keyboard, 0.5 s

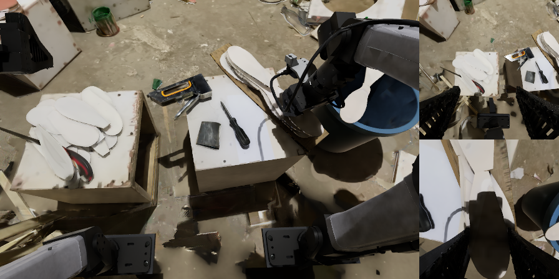R 239 487 299, -8 99 10, 92 3 40, 62. L -276 238 220, -1 88 47, 100 -1 5, 94. Camera 545, 1 92 39, 100 -2 0

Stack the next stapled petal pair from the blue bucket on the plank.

R> f1 x4
